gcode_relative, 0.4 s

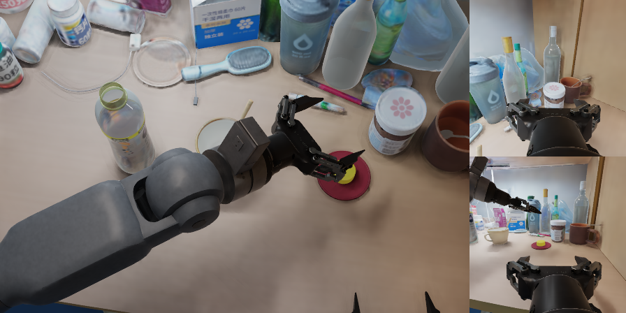R 324 -197 62, 96 17 -21, 17 -98 0, 103. L 547 -93 149, 62 -68 -39, -74 -67 -1, 103. Camera 122 4 941, 40 7 -91, 16 -99 0

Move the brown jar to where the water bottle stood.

T1 G91 G1 X0.0 Y0.0 Z0.0 A0.0 B0.0 C0.0 S103.2
T2 G91 G1 X14.6 Y-23.5 Z-8.4 A0.1 B-0.1 C-1.1 S103.2
